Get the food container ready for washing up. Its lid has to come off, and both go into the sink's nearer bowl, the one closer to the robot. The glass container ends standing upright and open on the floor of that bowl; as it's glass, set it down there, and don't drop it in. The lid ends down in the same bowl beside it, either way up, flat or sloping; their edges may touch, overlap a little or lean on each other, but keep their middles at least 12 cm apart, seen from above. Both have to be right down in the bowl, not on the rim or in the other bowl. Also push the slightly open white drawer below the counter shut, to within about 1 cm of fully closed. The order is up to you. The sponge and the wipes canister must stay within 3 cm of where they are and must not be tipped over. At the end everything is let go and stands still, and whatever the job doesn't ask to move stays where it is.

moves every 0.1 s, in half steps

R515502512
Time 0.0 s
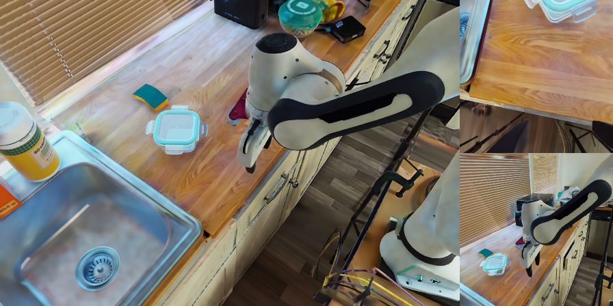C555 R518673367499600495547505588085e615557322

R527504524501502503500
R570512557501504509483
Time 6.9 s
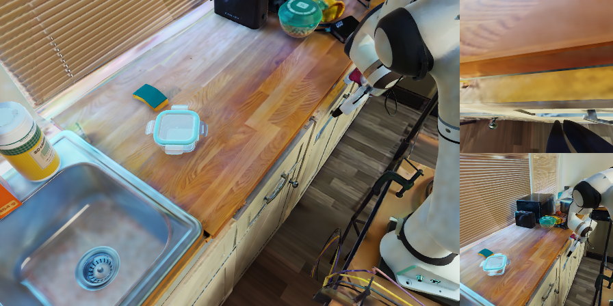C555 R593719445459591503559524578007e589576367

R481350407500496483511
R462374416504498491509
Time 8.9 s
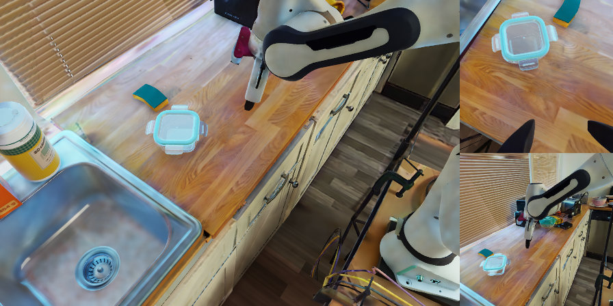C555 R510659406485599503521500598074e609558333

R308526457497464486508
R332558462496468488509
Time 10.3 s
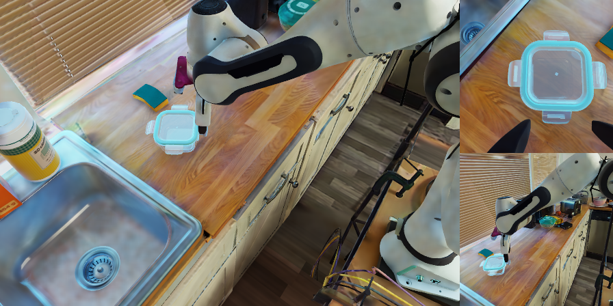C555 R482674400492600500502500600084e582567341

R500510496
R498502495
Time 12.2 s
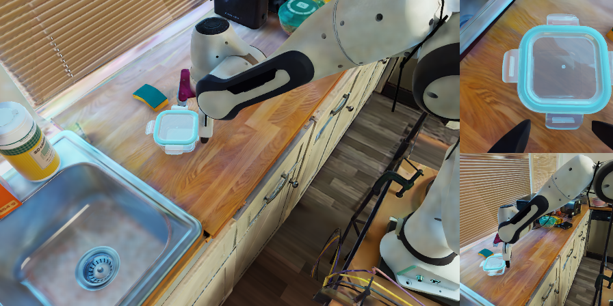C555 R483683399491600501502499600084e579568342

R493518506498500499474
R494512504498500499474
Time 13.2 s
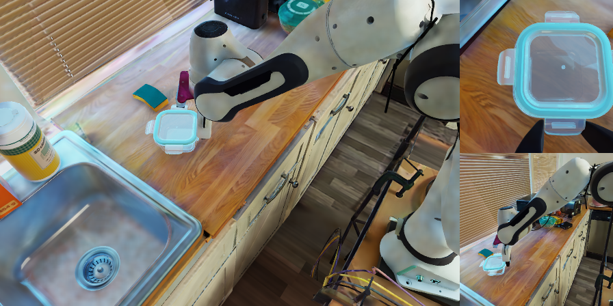C555 R482685400491600501503500600047e578569343

R501498498498500499460
R503498499500500500460
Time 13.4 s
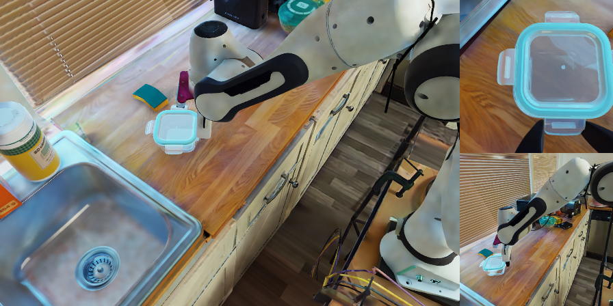C555 R482685400491600501503500600047e578569343

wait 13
R499476497
R496454499
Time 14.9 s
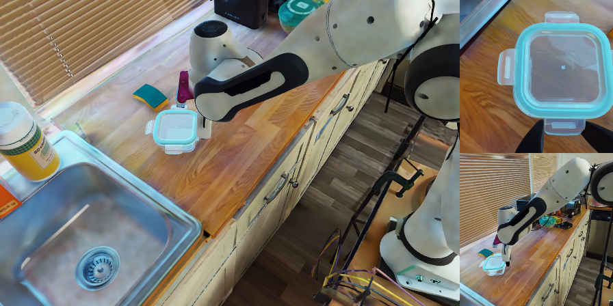C555 R481685400491600501503500600047e578569343

R492422499
R487396499
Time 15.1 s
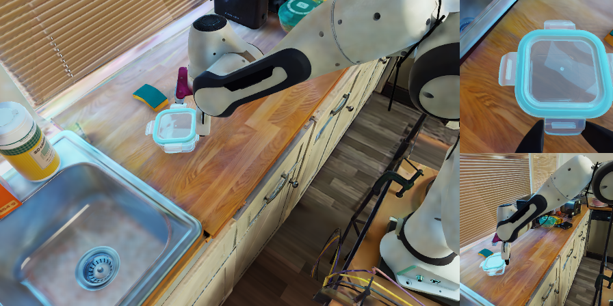C555 R481680400491600500502500600047e579568342

R478376500
R470368501
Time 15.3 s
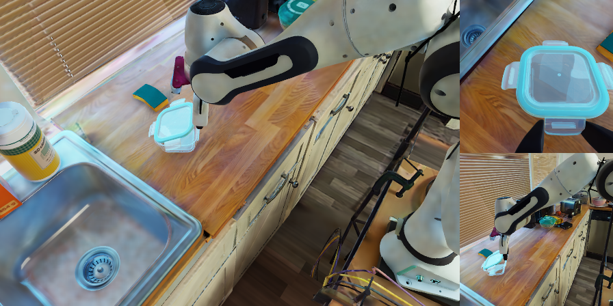C555 R479671400490600499502501600047e582567342

R461364502
R454366503
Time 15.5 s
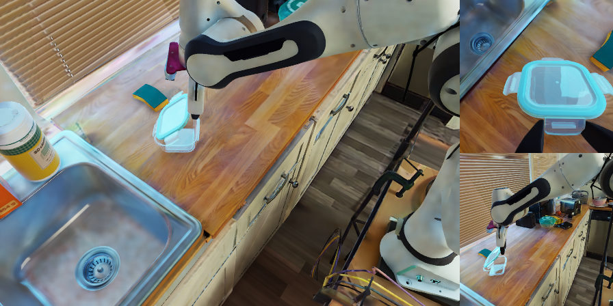C555 R477661399489599498501502600047e583566341

R439380485503506497490
R427394467505512498490
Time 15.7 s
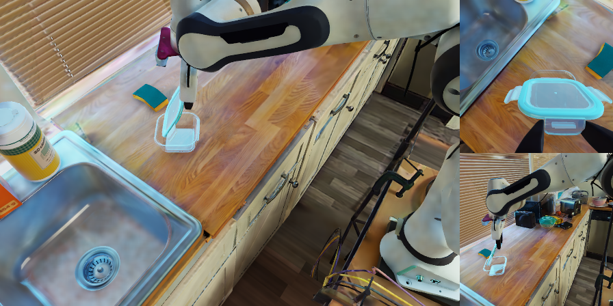C555 R473651398489599497501503600047e584566340

R404436426507520498490
R386474395509526499490
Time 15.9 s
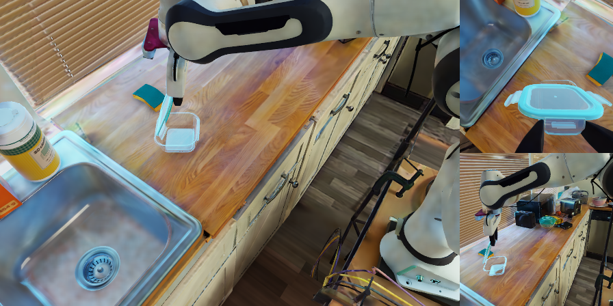C555 R467644392487599497505503600047e583566339

R374504373509528499490
R366520364509530499490
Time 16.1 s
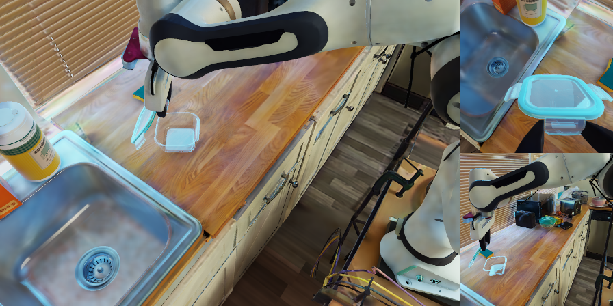C555 R460643380487599498511503599047e580567337

R362522369510532502490
R360520374511532504490
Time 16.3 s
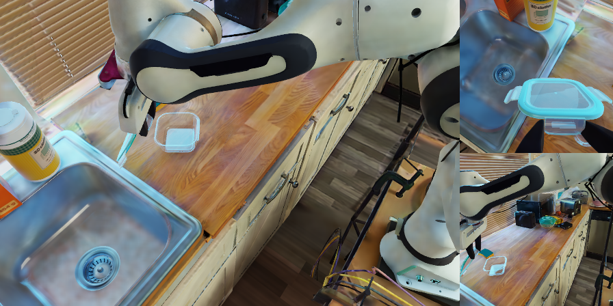C555 R451644368487599499517503598047e575569335

R359516378510532506490
R358514376512532507490
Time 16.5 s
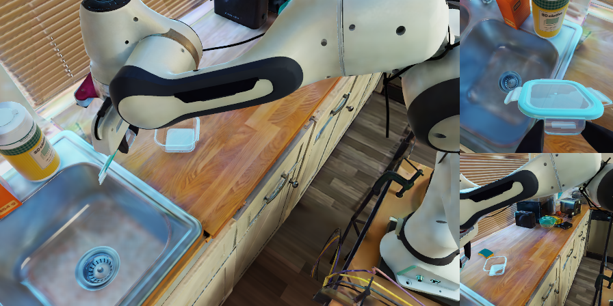C555 R442645357485599500524503597047e570572333

R358520376512534509490
R356528373512536509490
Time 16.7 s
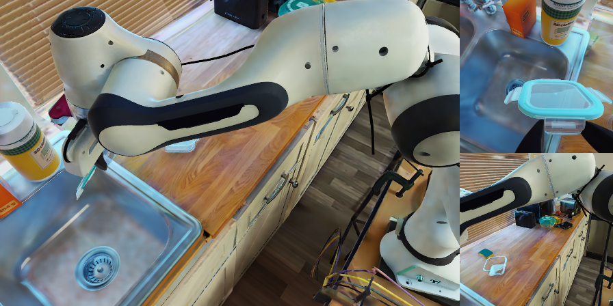C555 R433646347483598502531503595047e564576330

R363564384510534506490
R369594397510532506490
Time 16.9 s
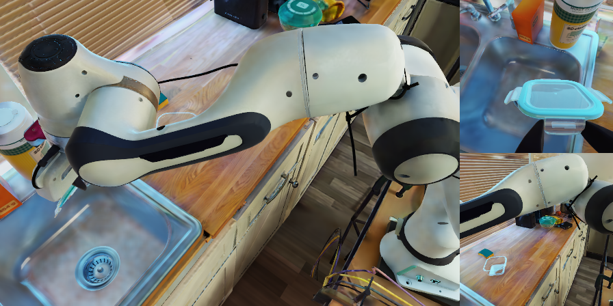C555 R425649337482598504538504593047e558582327

R388636428511522504490
R405666457512516503490
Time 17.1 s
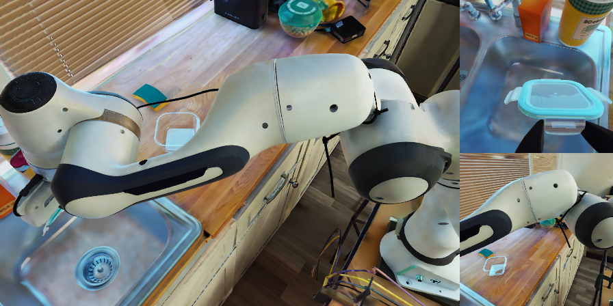C555 R419659330482598505542503591047e551590325

R426684486511510504490
R440690505511508504490
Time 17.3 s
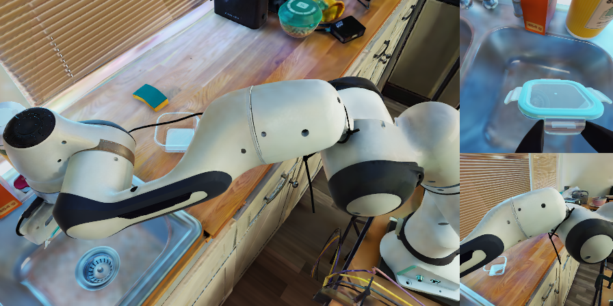C555 R415673328483598505543503590047e546597324

R453688511510506506490
R459686512509506506490
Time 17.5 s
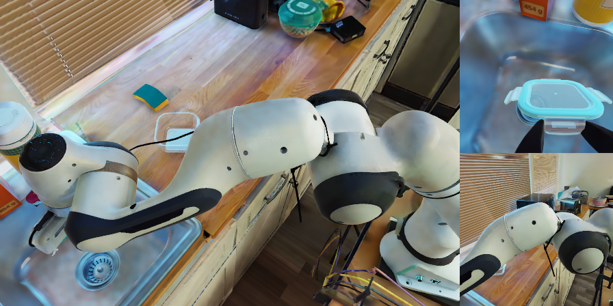C555 R413688329483598506543502590047e542604324

R464674510509504506490
R467666508509504506490
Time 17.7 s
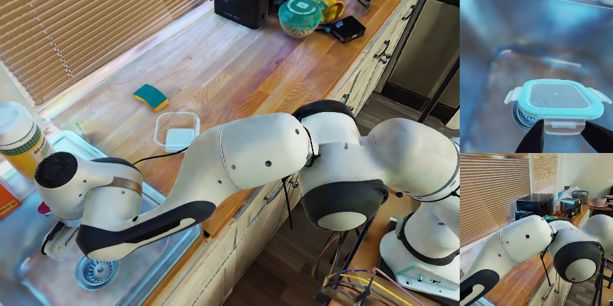C555 R412702330483598506544502590047e540610324

R484638498506504500490
R498616489505504498490
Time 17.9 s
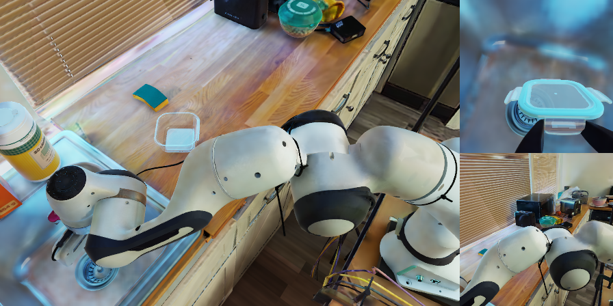C555 R413713330484599506544501590047e538616324

R512596479502504494490
R521586474500504494490
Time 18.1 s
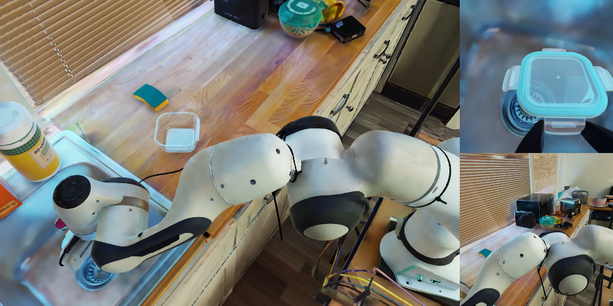C555 R415720329487599506544501590047e537620324

R522582472498504493490
R521584474497504490490
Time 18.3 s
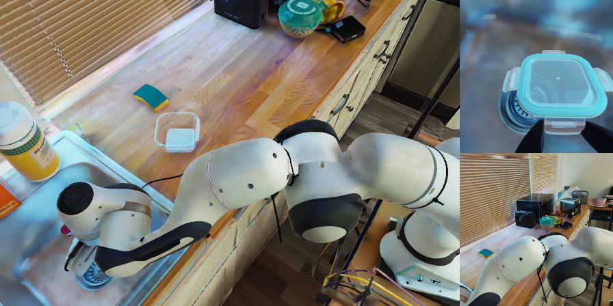C555 R417725328489599505544500590047e536622324

R518580477497504490490
R514576482497504490490
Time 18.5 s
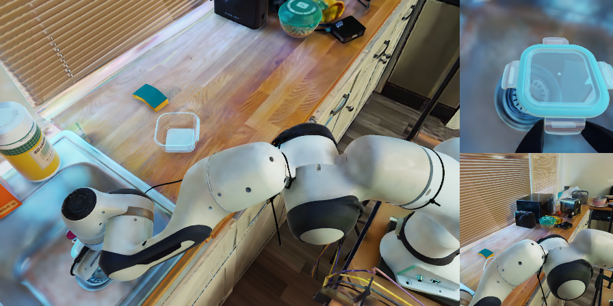C555 R419730327493600504544500590047e536624324

R503554486498504495490
R496534488
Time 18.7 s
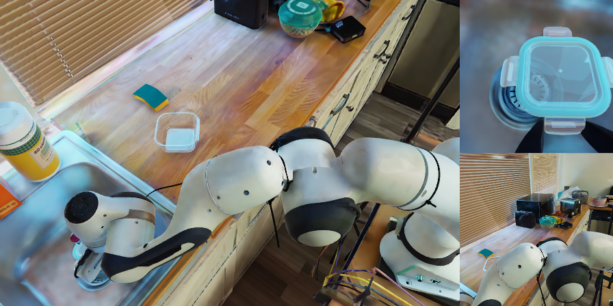C555 R420734326494600503544500590047e536627324

R492518488
R492510488
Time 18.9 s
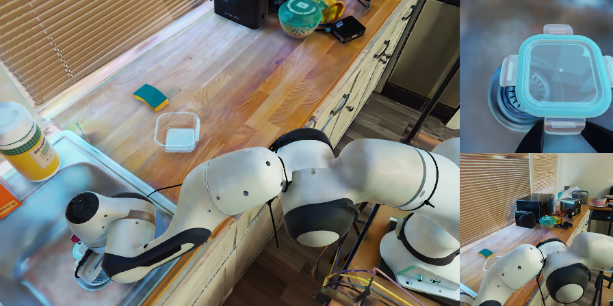C555 R420735327494600503544500590047e535627324

R492508488
R494510489
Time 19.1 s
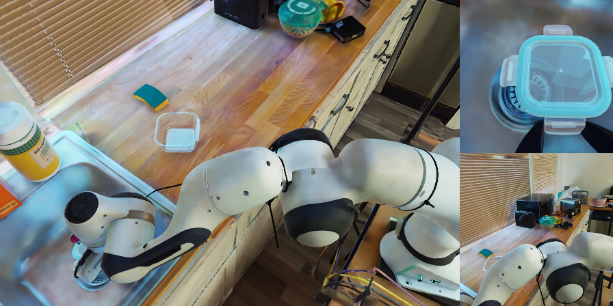C555 R420735326494600503544500590047e535628324

R494512489
R494512493
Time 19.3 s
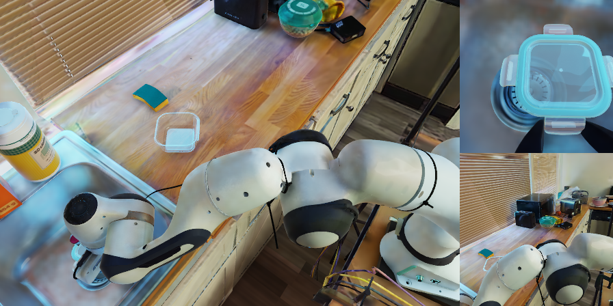C555 R420735325494600502545500589047e535629324

R497508497
R498504499
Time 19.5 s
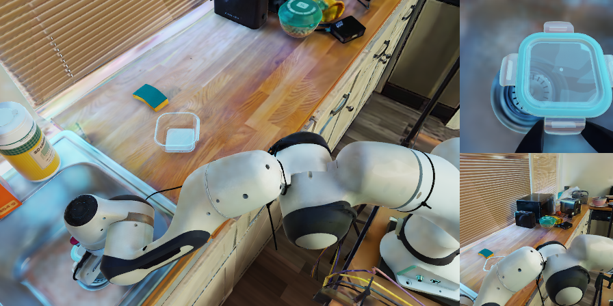C555 R419736325494600502545501589047e535630324

hold
R500496500
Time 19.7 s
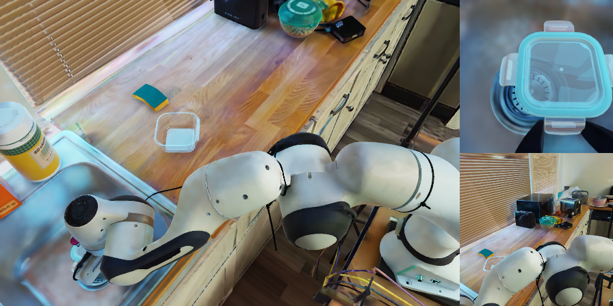C555 R419737325494600502546501589047e535631324

R500494500
R502496501
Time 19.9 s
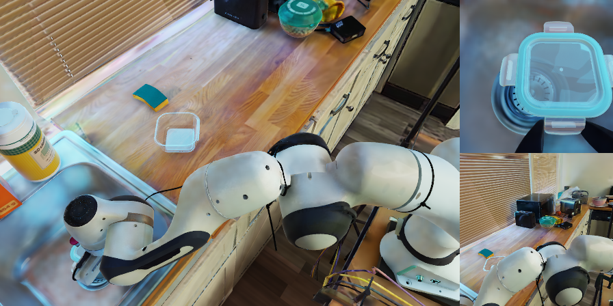C555 R419736325494600502546501589047e535631324

R504498501
R503498503
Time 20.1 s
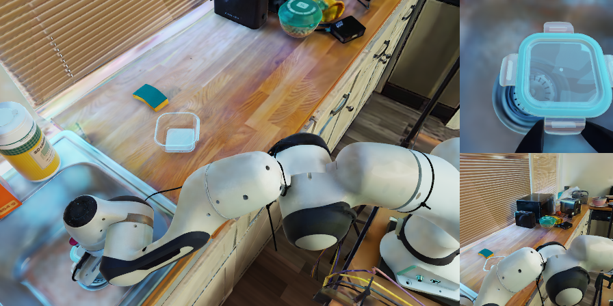C555 R419736324494600502545501589047e535631324

R503498503
R503498503
R502498505
R503498503503500499516
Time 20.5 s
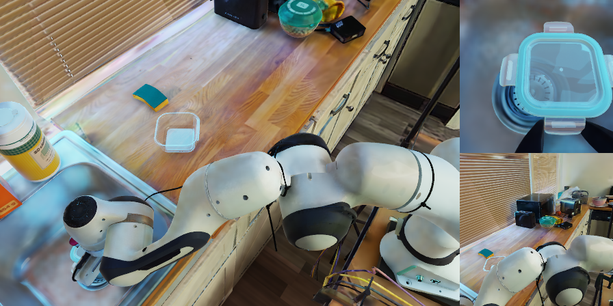C555 R419736325494600503545500589048e535631324

R503498503502500501516
R502498501500500500513
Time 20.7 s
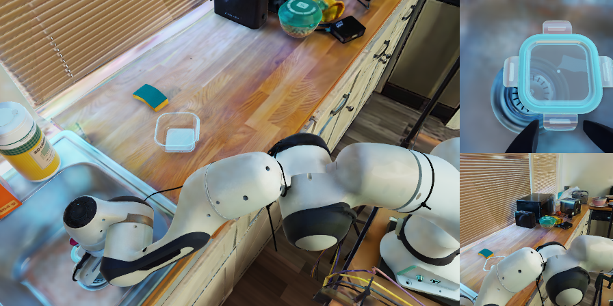C555 R419736325494600503545500589061e535631323

hold
hold
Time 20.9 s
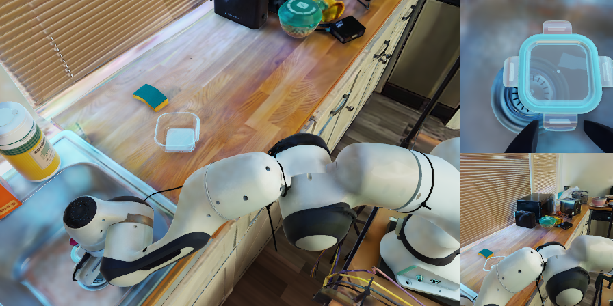C555 R419736325494600503545500589061e535631323

hold
R503472499
R503448497
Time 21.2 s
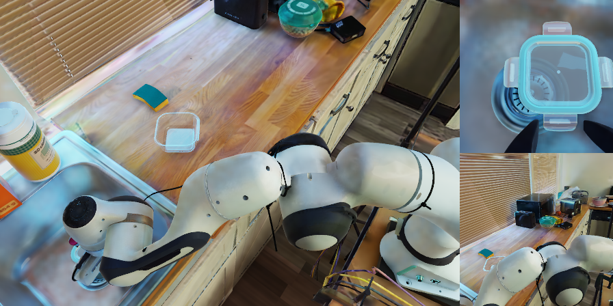C555 R418735325494600503545500589061e535630323

R513394494
R523350492
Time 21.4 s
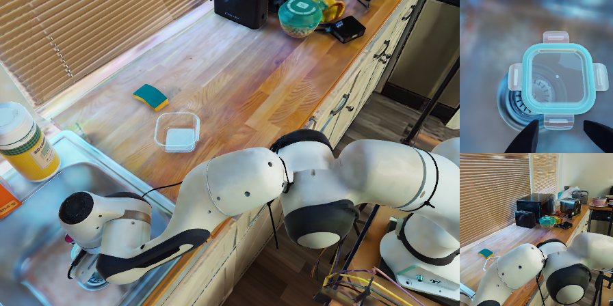C555 R417729325492600503545501589061e536625323

R538316491
R550300492
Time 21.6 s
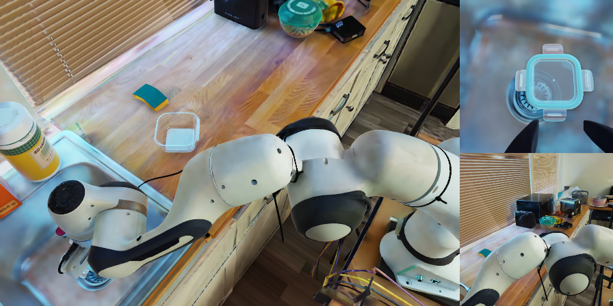C555 R418715324492600503545501589061e538616323

R560300495
R563308497
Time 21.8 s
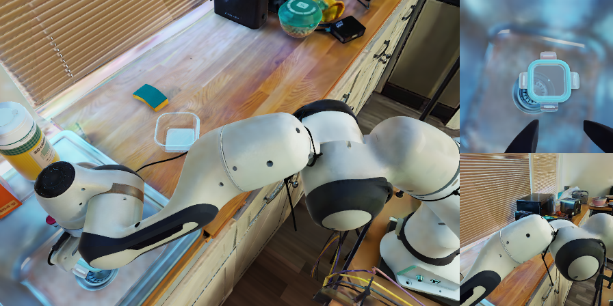C555 R421698324492600503546500589061e542605323

R568322518
R571336538
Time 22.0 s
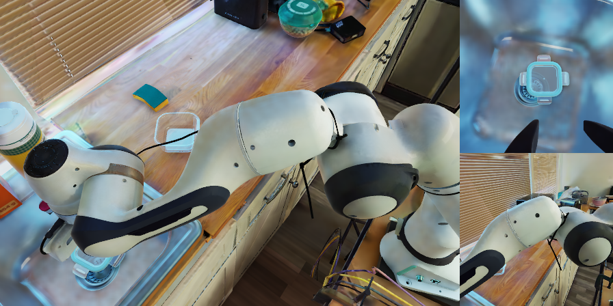C555 R424684325493600504546500589061e547596324

R576370581494488498500
R581400622490478498500
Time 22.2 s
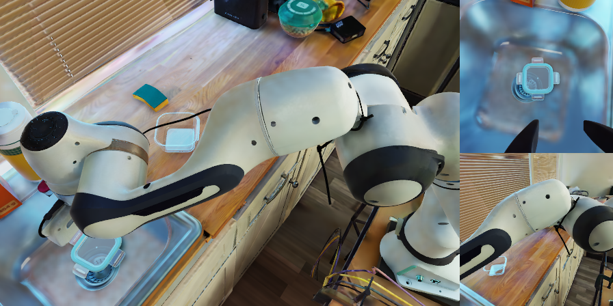C555 R429672331493600504545499589061e552588326

R583444657484470496500
R583474668480468496500
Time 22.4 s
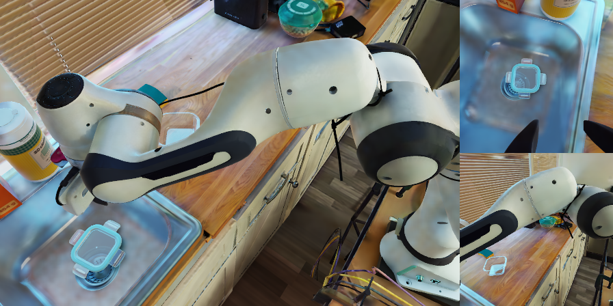C555 R435667345494600503539499592061e557583330

R578492664477468498495
R571498654477468499495
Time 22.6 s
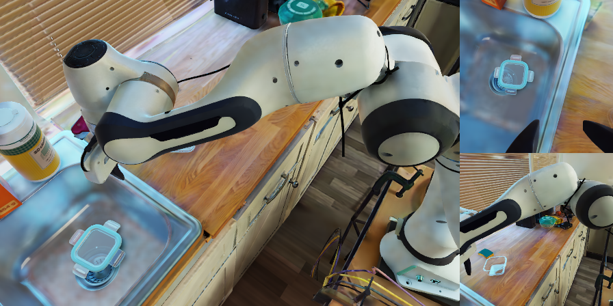C555 R441666360496600500533501594059e560581336

R566496648476468501495
R562490644475468503500
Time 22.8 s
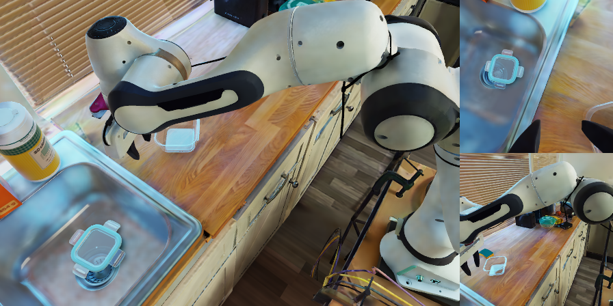C555 R447666374498600496527504596056e562580341

R559486646475468503500
R555484650475468503500
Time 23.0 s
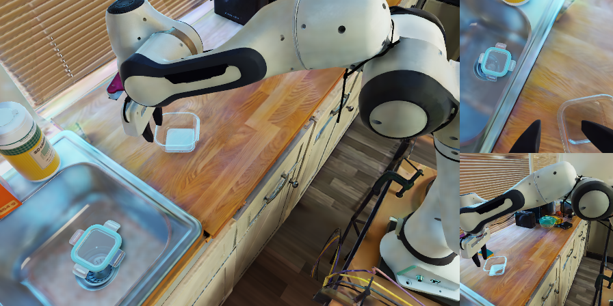C555 R454666387499600493520507598056e564580346

R548480652474468505500
R538482656474470507500
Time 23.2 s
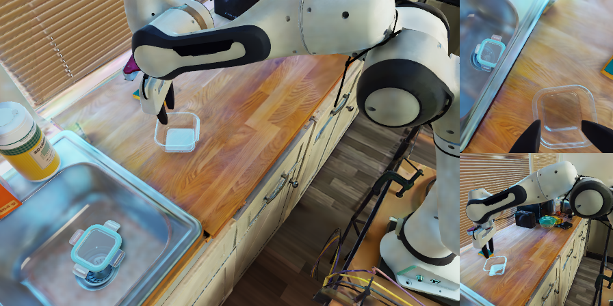C555 R461663399502599489514511598056e565581351

R520524635476472508495
R507564614477474508495
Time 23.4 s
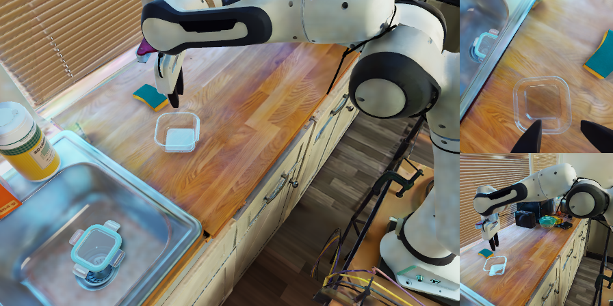C555 R466663411503599485509515599052e565584356

R487588561483480511500
R471592519486486509500
